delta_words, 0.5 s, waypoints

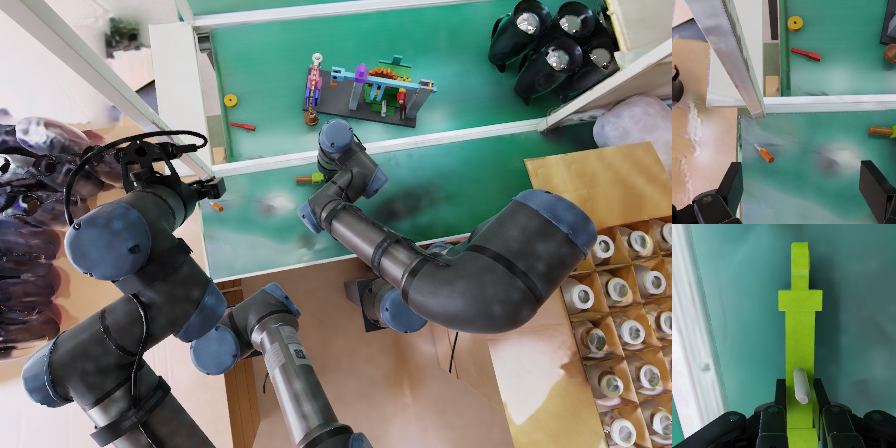R 53 962 302, -1 100 0, 7 0 -100, 18. L -232 617 170, -6 88 47, 99 -2 17, 78. Camera 994, 8 99 15, 100 -8 0

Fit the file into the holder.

R up 35 tipaway 0 close 18 L right 6 away 2 tipright 1 close 1
